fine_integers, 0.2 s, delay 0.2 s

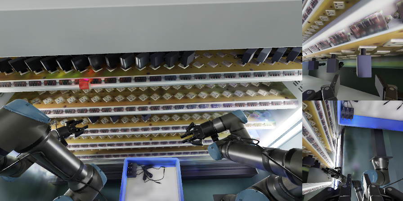R 316 -162 182, -12 86 -49, -99 -14 0, 24. L 512 470 76, 67 -66 -34, 70 71 0, 66. Camera -81 10 948, 67 0 -74, -3 -100 -2
31640,-16250,18160,-16995,14805,9943,2448,51211,46967,7553,7435,18088,-5250,6554

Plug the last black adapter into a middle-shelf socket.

31647,-16248,18186,-16997,14807,9953,2434,50991,47048,7764,7457,18086,-5238,6564
